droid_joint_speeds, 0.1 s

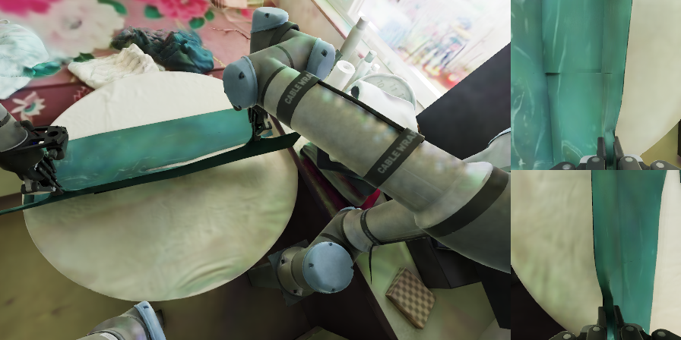R joints -70 -89 -103 -93 94 -69, 420 -268 228, -25 -2 -97, 97 -3 -25, 10. L joints -77 -93 -110 -81 93 104, 434 283 153, -24 0 -97, -97 3 24, 9. Camera 87 -12 749, 37 -34 -86, -37 -91 20

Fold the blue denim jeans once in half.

[-0.13, -0.72, 0.89, -0.42, 0.03, -0.16, 1.00, -0.05, -0.51, 0.64, -0.40, 0.01, -0.06, 1.00]
